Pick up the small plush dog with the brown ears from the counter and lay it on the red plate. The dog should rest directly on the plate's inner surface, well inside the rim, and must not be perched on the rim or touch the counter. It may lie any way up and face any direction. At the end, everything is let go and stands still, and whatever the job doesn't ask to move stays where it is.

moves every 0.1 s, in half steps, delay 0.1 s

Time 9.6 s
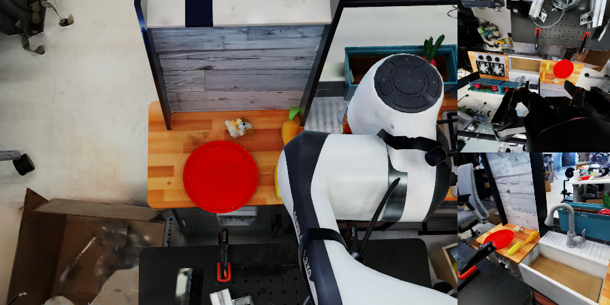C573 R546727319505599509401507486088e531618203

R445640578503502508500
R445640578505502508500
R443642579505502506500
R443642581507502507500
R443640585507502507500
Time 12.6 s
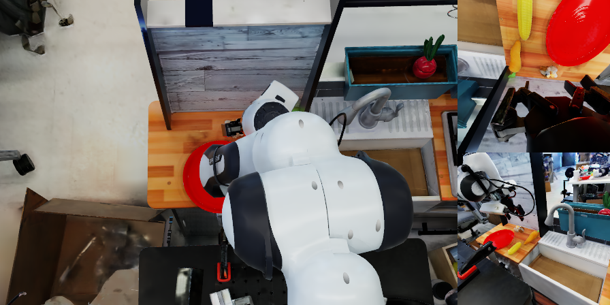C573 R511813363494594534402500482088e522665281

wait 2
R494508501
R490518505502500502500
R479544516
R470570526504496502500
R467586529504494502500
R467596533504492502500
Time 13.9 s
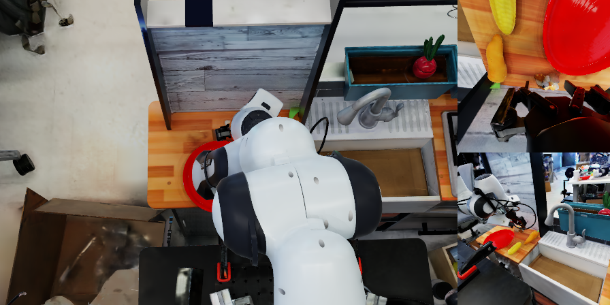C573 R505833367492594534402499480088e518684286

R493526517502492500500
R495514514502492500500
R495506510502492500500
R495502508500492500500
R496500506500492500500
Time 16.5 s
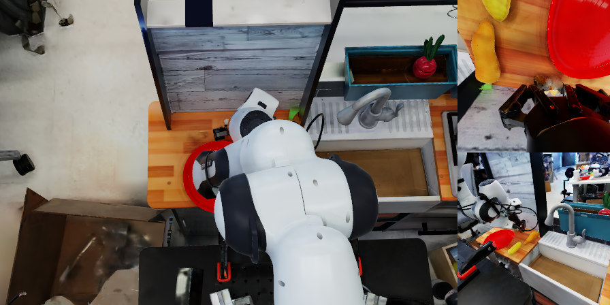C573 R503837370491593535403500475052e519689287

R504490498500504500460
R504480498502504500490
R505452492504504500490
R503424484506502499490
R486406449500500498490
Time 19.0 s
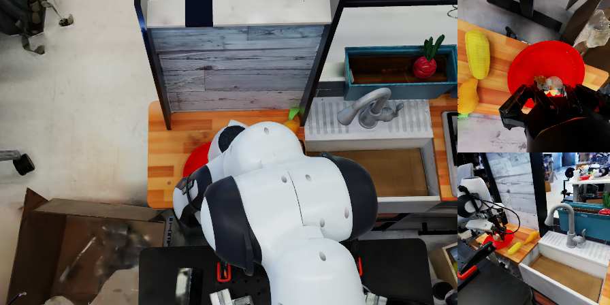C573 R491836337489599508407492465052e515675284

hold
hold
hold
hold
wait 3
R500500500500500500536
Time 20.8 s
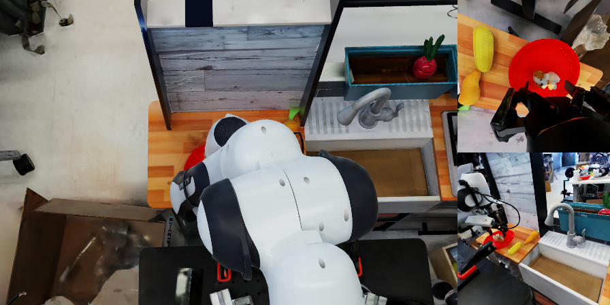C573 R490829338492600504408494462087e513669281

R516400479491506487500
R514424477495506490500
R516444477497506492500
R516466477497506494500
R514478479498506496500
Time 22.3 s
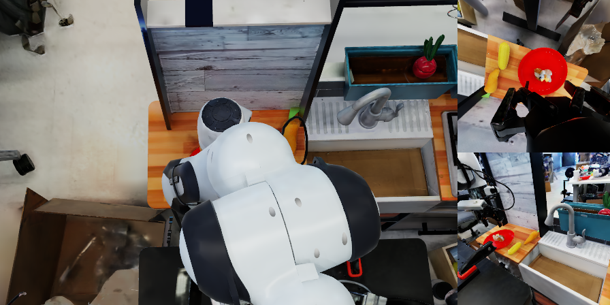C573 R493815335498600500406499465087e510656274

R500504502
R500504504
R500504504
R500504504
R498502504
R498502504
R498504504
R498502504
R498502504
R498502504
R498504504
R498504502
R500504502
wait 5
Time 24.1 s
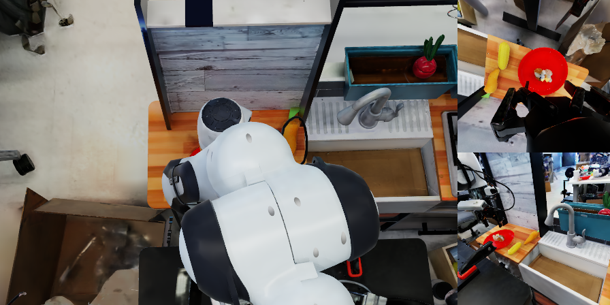C573 R493815336498600500406499465087e510656274

hold
hold
hold
hold
hold
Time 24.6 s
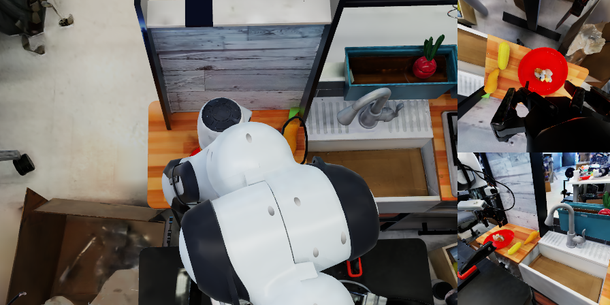C573 R493815336498600500406499465087e510656274

hold
hold
hold
hold
hold
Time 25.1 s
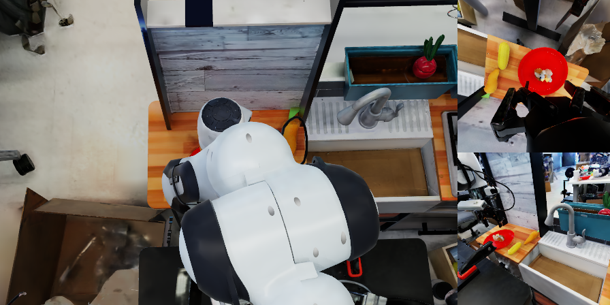C573 R493815336498600500406499465087e510656274

done
